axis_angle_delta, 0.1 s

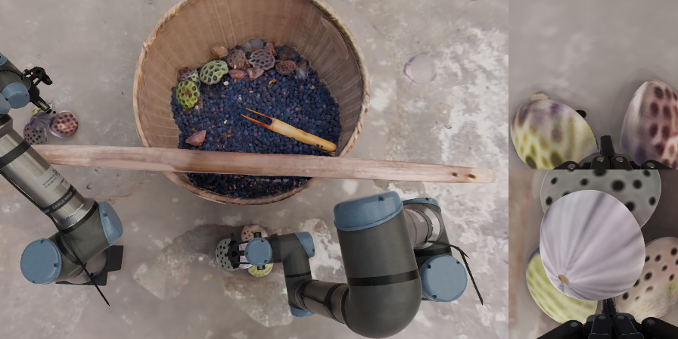R 47 -50 69, 0 0 -100, 99 14 0, 0. L 568 832 70, -13 2 -99, -57 -82 6, 0. Camera 61 -68 1307, 23 4 -97, 4 -100 -3

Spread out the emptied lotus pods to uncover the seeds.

right position: -0.4 2.0 -0.1; rotation: -0.98 0.18 -0.06 0.1; gripper: 0.0
left position: -1.8 1.2 0.0; rotation: -0.52 0.85 0.00 3.0
